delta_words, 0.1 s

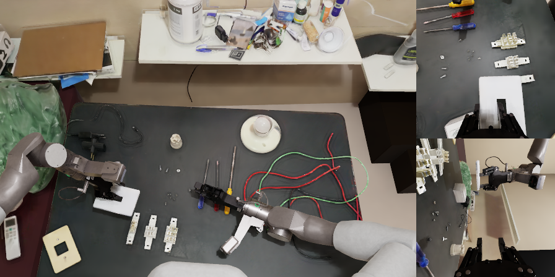R -21 1063 330, -92 -1 40, 1 -100 0, 29. L -260 1082 330, 49 86 -12, -24 1 -97, 32. Camera 1198, 0 91 42, 100 0 0

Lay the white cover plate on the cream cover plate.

R right 35 up 4 away 5 tipaway 0 open 1 L left 27 down 6 near 22 cw 7 close 32
